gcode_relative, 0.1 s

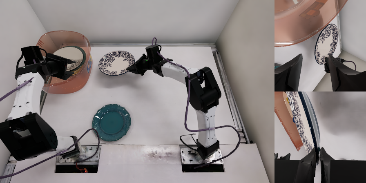R 447 59 132, 44 70 -57, -36 -44 -82, 6. L 378 344 232, 72 -12 -68, 64 -28 72, 49. Camera -109 11 854, 49 0 -87, 0 -100 0

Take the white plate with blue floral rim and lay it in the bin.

T1 G91 G1 X-10.5 Y-2.3 Z6.3 A0.0 B0.0 C0.0 S0.0
T2 G91 G1 X-6.2 Y-13.1 Z0.5 A0.0 B-1.3 C-1.7 S50.8
